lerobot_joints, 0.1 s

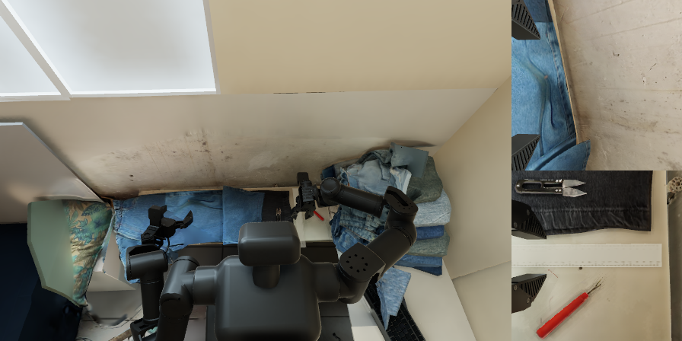R joints -74 -59 94 -111 -150 29 -69, 364 -208 40, 1 0 -100, -2 -100 0, 45. L joints 28 16 37 -149 15 63 -36, 381 344 141, 80 -21 -57, -26 -97 1, 108. Camera -134 41 1251, 53 -3 -84, -4 -100 1
{"right_j1.pos": -73.8, "right_j2.pos": -59.0, "right_j3.pos": 93.8, "right_j4.pos": -111.2, "right_j5.pos": -150.4, "right_j6.pos": 29.3, "right_j7.pos": -68.8, "right_grip.pos": 42, "left_j1.pos": 28.3, "left_j2.pos": 16.3, "left_j3.pos": 37.3, "left_j4.pos": -148.9, "left_j5.pos": 14.9, "left_j6.pos": 62.7, "left_j7.pos": -36.3, "left_grip.pos": 100}

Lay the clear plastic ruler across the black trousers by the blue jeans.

{"right_j1.pos": -72.6, "right_j2.pos": -58.6, "right_j3.pos": 94.5, "right_j4.pos": -110.7, "right_j5.pos": -149.1, "right_j6.pos": 28.7, "right_j7.pos": -67.8, "right_grip.pos": 43, "left_j1.pos": 28.3, "left_j2.pos": 16.3, "left_j3.pos": 37.3, "left_j4.pos": -148.9, "left_j5.pos": 14.9, "left_j6.pos": 62.7, "left_j7.pos": -36.3, "left_grip.pos": 100}
